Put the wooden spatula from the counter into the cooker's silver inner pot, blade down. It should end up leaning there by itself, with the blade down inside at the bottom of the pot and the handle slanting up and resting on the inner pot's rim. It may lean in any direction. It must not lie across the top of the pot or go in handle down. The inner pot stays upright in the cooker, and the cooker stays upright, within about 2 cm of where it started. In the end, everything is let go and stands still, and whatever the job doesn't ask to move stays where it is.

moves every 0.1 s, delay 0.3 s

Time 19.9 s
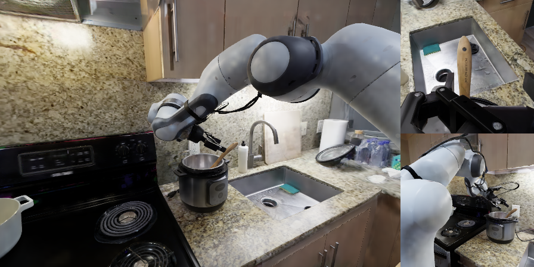C513 R530562437587547517514511402085e551490348

R523485455
R519489467
R517490472
R515492476
R513493478
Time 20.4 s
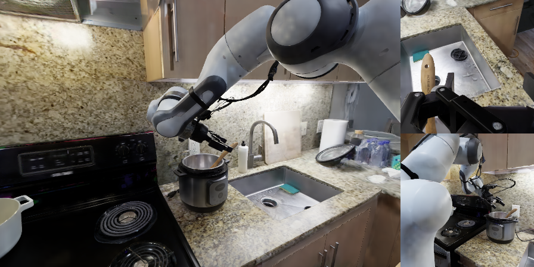C513 R535556423588545516513510401085e555478342

R511494480
R509494482
R508495484
R507496486
R507496487
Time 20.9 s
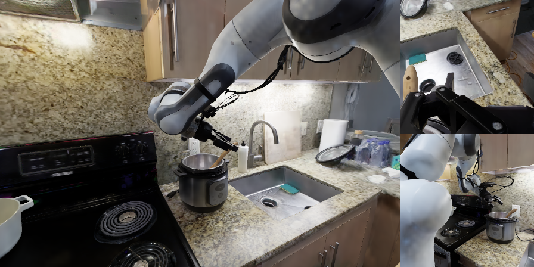C513 R538553417588545517513510401085e559471337

R507496487
R506497489
R505498492
R504499494
R504500495
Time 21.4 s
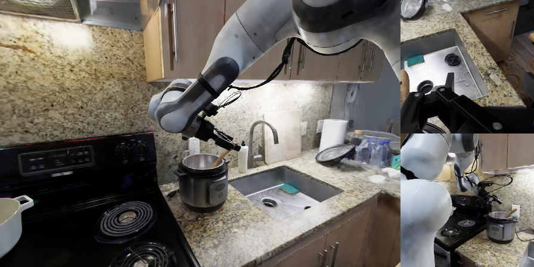C513 R539552413588544517514510401085e560468335

R504501496
R503501496
R503500497
R502499498
hold
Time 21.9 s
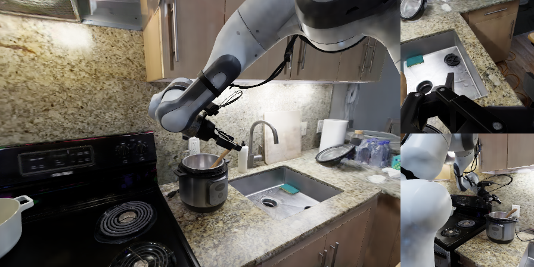C513 R540552412588545517513510401085e561467334

hold
hold
hold
hold
hold
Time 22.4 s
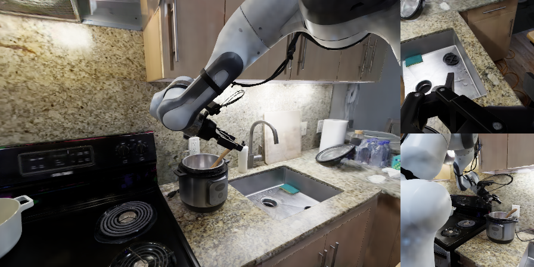C513 R540551412587546516513511401085e562466334

hold
hold
hold
hold
hold
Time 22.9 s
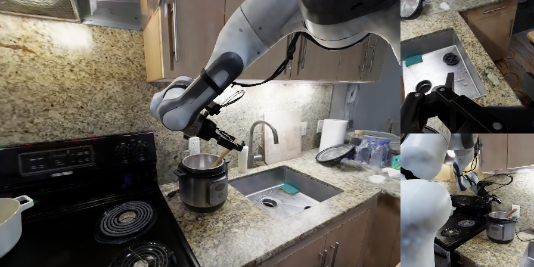C513 R540551411587546516513511401085e562466334

hold
hold
hold
hold
hold
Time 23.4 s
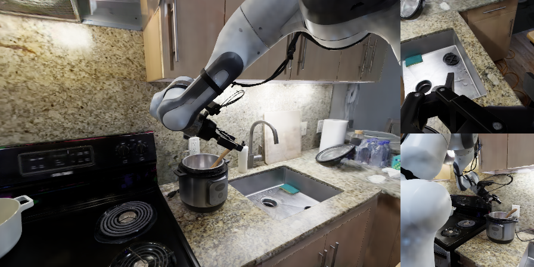C513 R540551411587546516513511401085e562466334

done
